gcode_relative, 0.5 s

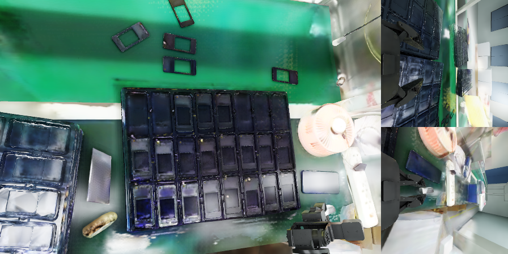R -59 -566 39, -18 -80 -57, -98 21 1, 22. L 482 448 219, 76 -30 -58, -37 -93 -1, 92. Camera 341 80 845, 3 -37 -93, -37 -87 33

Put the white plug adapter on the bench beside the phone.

T1 G91 G1 X0.2 Y0.2 Z-5.5 A0.0 B-0.1 C-0.2 S4.2
